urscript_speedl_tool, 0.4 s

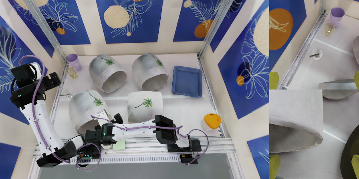R -166 831 280, -13 68 72, 87 -27 41, 92. L -459 605 402, -34 67 66, 89 0 46, 93. Camera 988, -2 86 50, 100 2 0

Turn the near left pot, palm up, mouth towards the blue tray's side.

speedl(in_tool([0.000, 0.001, 0.001, 0.00, 0.01, 0.00]), a=5) # right
rq_move(1) # right
speedl(in_tool([0.000, 0.000, 0.000, 0.00, 0.00, 0.00]), a=5) # left
rq_move(0) # left
